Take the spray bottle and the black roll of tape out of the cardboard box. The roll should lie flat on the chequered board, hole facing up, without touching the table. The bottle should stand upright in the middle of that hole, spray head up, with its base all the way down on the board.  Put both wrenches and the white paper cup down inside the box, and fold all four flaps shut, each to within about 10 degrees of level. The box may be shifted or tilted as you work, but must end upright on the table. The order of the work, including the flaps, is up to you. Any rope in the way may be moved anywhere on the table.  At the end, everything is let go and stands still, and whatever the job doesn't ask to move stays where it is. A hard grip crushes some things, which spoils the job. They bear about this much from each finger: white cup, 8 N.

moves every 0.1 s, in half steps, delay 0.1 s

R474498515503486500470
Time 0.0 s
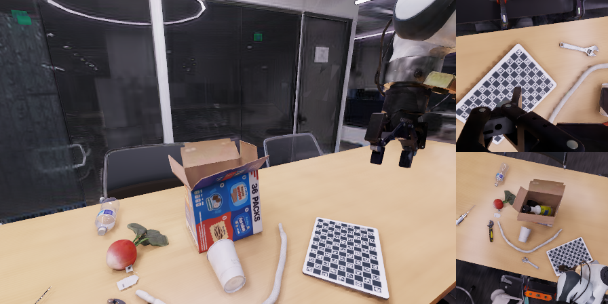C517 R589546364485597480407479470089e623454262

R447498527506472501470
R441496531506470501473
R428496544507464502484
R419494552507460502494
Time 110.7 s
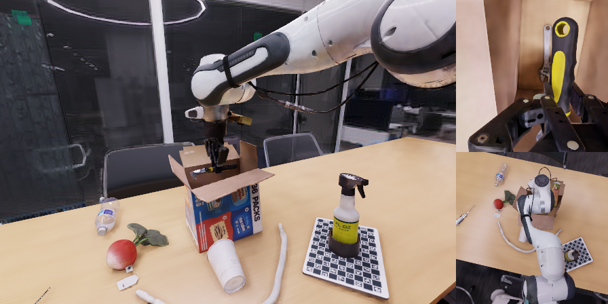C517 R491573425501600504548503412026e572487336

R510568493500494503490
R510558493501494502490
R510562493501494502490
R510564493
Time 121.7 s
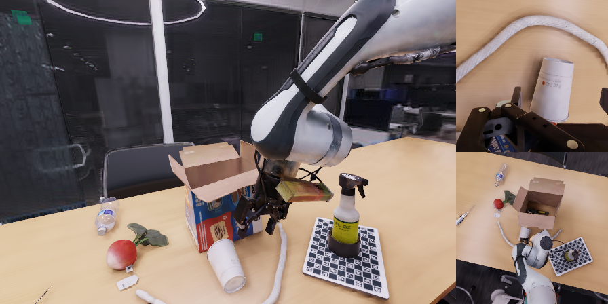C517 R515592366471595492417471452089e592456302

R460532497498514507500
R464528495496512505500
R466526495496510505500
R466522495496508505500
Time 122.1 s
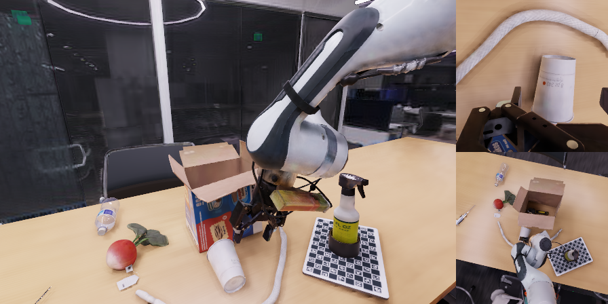C517 R514596366470595493415470457089e590457305

R466522495496508505500
R465520496498508504500
R466516495498506504500
R469510495
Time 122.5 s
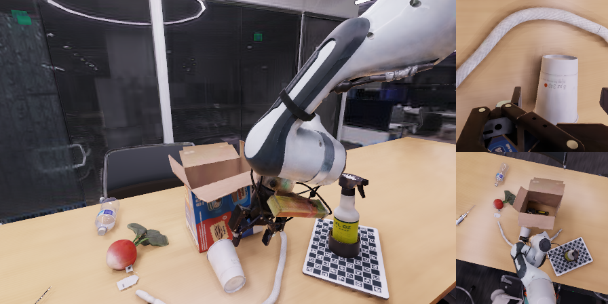C517 R513598366469595495413469461089e589458306

R471506494
R472502496
R472502496
R472502496
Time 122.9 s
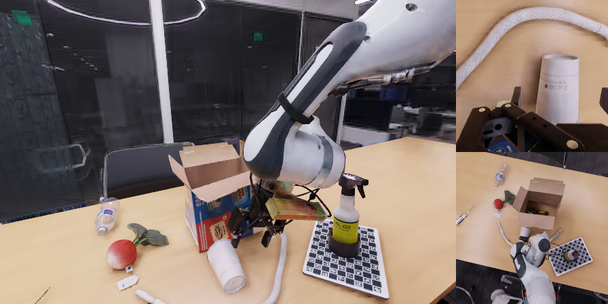C517 R512599366469595495413469462089e588459307

R473502497
R480502500
R487502502
R495502504
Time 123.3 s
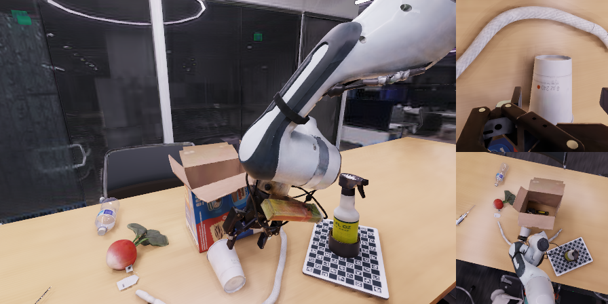C517 R509599365467594494413468462089e588459308

hold
hold
R503498500
R504498502
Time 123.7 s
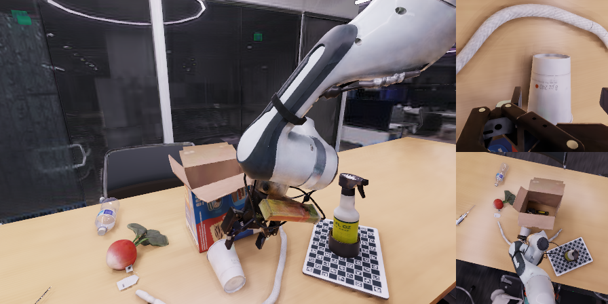C517 R509599366467594494413467462089e587460309

R504498502
R503498500
R503498500
R503498500
R503498500
R503498500
R503498500
R503498500
R503498500
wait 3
R492526496
R481552494
R477566492
R470580490
R466578491
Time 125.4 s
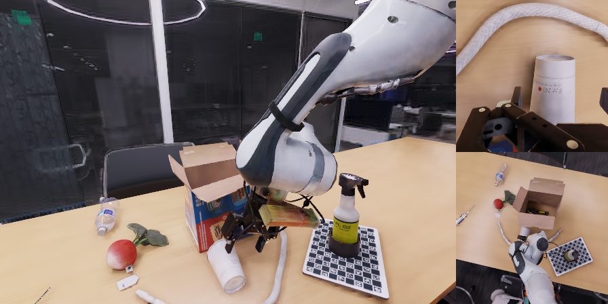C517 R508605365468595494413468462089e585462312

R464570495
R466554498
R470544500
R473536500
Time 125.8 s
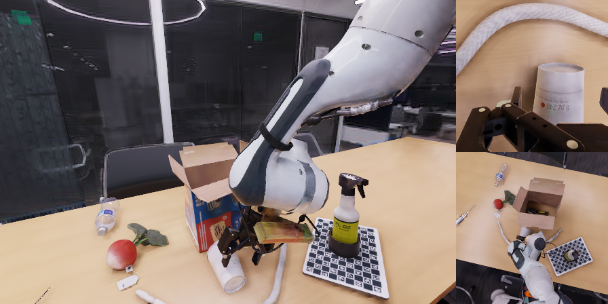C517 R506612365468595494413468462089e581466317

R474534499
R475532496
R476532495
R476532495
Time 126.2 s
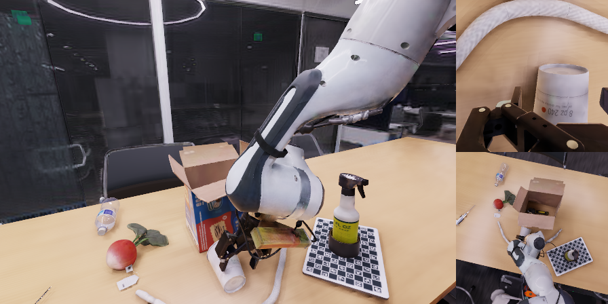C517 R505615365468595494413468462089e580468320

R478530497
R480526497498502501481
R482520496498502501481
R483516498498502501485
